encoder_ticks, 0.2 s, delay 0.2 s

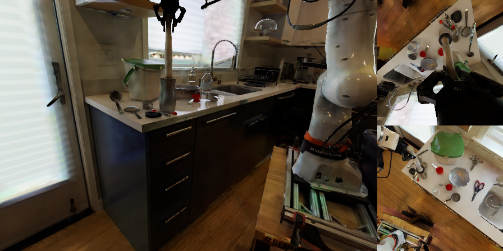R joints 7 9 -1 -78 -22 103 57, 674 -14 378, 27 -33 -90, 76 65 -1, 32. Camera 139 747 270, 44 -83 -35, -87 -49 6
2130,2152,2036,1155,1800,3217,2697,32

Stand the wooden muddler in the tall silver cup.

2124,2122,2033,995,1781,3352,2750,0
